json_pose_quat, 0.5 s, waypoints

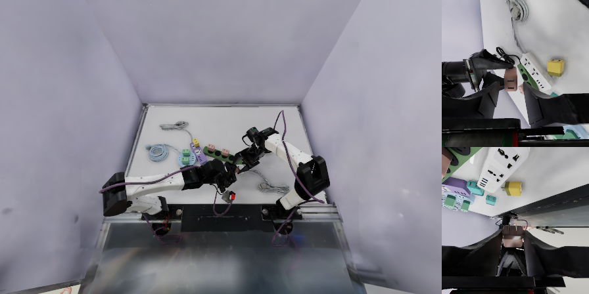R 189 -75 150, -20 46 -87, -79 -60 -14, 41. L 161 -45 173, 22 -75 -63, -30 56 -77, 52. Camera -167 11 944, 52 -1 -86, -1 -100 0
{"right": {"position": [0.189, -0.075, 0.150], "rotation": [0.171, -0.873, 0.415, 0.193], "gripper": 0.041}, "left": {"position": [0.161, -0.045, 0.173], "rotation": [0.035, -0.185, 0.883, -0.431], "gripper": 0.052}}

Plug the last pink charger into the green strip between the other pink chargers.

{"right": {"rotation": [0.164, -0.874, 0.417, 0.189], "gripper": 0.000}, "left": {"position": [0.165, -0.049, 0.166], "rotation": [0.023, -0.185, 0.885, -0.426]}}
